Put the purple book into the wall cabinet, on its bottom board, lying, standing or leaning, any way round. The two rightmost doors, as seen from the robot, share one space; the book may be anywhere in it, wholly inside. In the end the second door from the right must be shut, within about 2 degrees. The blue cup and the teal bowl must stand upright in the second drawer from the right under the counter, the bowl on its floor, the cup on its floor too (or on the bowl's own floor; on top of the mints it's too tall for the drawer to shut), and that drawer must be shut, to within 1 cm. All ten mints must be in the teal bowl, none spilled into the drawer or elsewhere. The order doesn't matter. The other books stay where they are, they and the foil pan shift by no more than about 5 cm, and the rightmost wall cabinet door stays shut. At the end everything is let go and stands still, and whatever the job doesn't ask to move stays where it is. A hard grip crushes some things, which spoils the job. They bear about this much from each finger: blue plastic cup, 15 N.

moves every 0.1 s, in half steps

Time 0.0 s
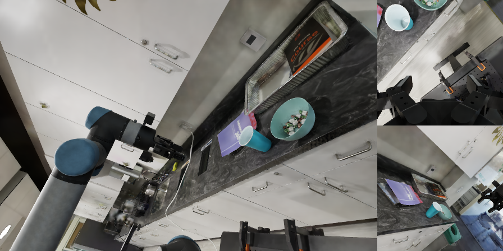C512 R418541376501600500533499406085

R485526508501506494500
R473552516502514486500
R449598529506524474500
R429634540508534464500
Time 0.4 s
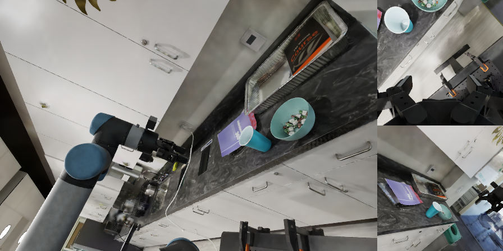C512 R416547378507600501529499404085

R414662548509542458494
R403678552511548452494
R398686554512550450494
R394690552513552449490
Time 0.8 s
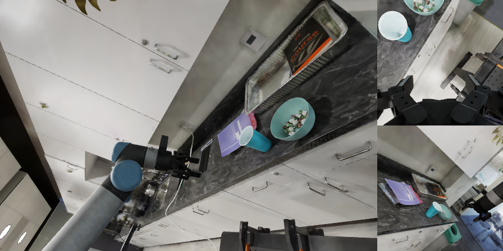C512 R406567385526597501510499400081

R392692551512552446492
R391694549512552446495
R393694550513552444495
R393694550513552444500
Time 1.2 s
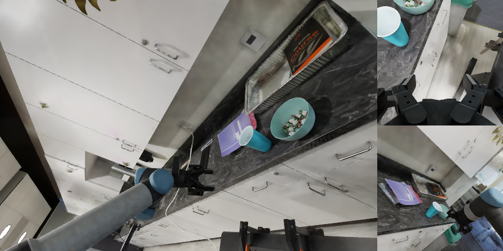C512 R393590392547588497487503401075

R397694551516550441493
R401696551519550440493
R408698556522548438489
R413700559525546437489
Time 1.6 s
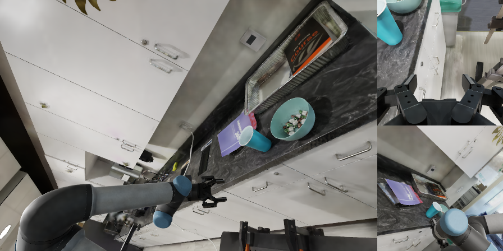C512 R383610398563577491470513405071

R422702563531544433486
R432704565536542428489
R447700566541536426491
R460694567544532424493
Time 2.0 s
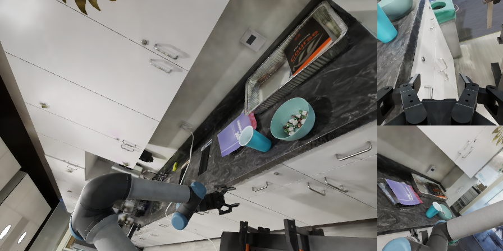C512 R373636408582555485459539417058

R485678566540524433500
R505662564535516444500
R521632554524508463489
R530606545515504476489
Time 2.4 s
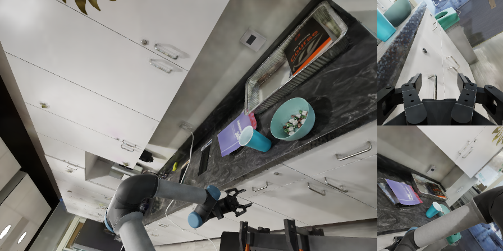C512 R373656416592536485465560428057

R526572530508502488489
R519544516503502493490
R513526506500500496495
R508514502
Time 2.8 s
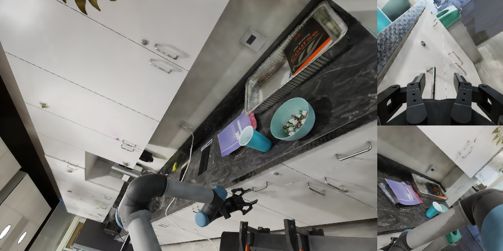C512 R375662419593533486467563430046

R505508498
R504504497
R504502497
R502502496
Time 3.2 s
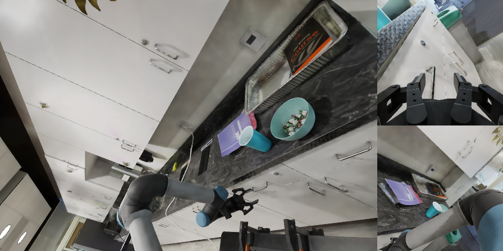C512 R375663419593533486467563430046

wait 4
R507512508
R514524513
R519534520
R524540524
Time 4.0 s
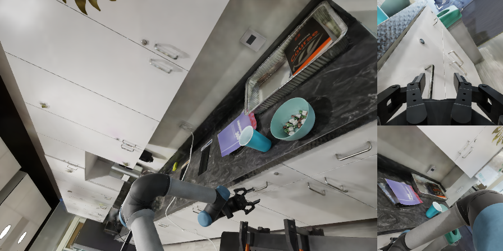C512 R377665420594532486467563429046

R519532520
R513522515
R503512499
R492506485
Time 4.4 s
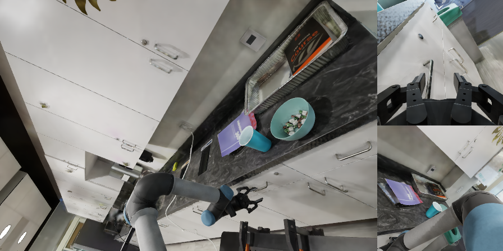C512 R379668421594532485467563429046

R480502462501502498500
R471502440
R457500416502504496500
R449500397500506496500
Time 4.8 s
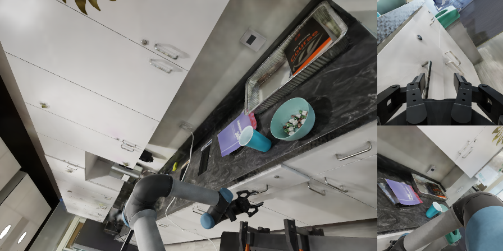C512 R377669417594531485468563430046

R439500379500506496500
R434498368499506493500
R431498360499506493500
R428498356499506493500
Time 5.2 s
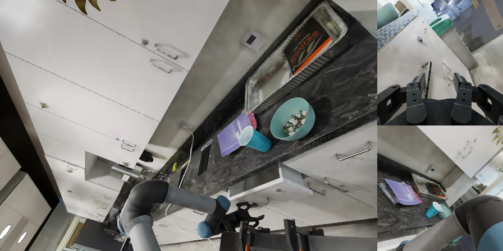C512 R369669400594528483468564430046

R427498354501506494500
R427498354501506494500
R429498359501506494500
R433498365500506496500
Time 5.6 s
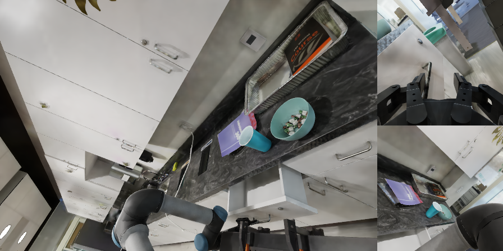C512 R361669383595526480468565431046

R440498382
R449498397
R447488429
R444480459
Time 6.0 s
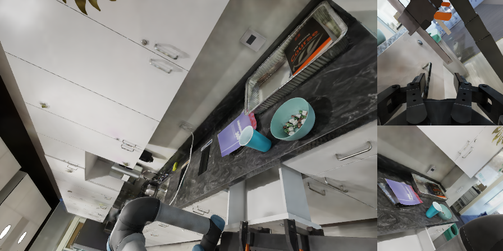C512 R354669371595524479468565431046

R439472480
R435468492
R448474498
R462480500
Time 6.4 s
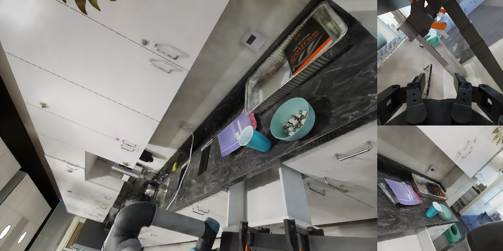C512 R348666369595524478468565431046

R477488502
R486492502
R492496503
R496498503
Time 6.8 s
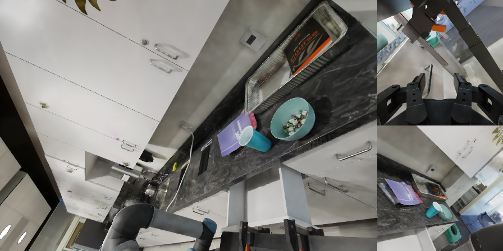C512 R345664369595525479468565432046

hold
hold
hold
R503502499
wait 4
R474488503500498500500
R445476510501498503500
